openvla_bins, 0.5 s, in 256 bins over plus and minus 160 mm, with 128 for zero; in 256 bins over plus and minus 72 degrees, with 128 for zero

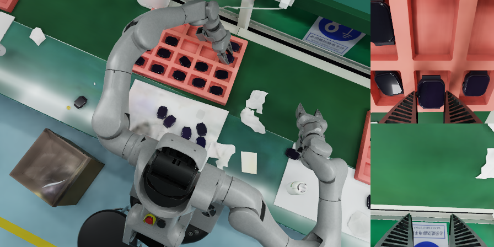R 500 -57 1265, 26 -47 84, -93 -35 10, 61. L 203 -307 1459, 38 36 85, 36 -91 22, 44. Camera 1392, -1 -24 -97

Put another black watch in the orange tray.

128 128 128 128 128 128 132 129 129 129 128 128 129 126
